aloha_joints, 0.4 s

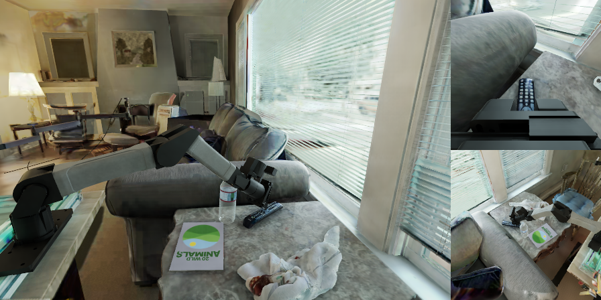R joints 18 172 129 7 -9 -6, 631 226 39, 71 39 -59, 48 -88 0, 7. Camera 281 -484 504, 25 93 -28, 97 -26 0
[0.314, 3.010, 2.259, 0.114, -0.150, -0.107, 0.10]

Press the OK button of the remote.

[0.264, 2.767, 2.125, -0.016, -0.190, -0.141, 1.00]
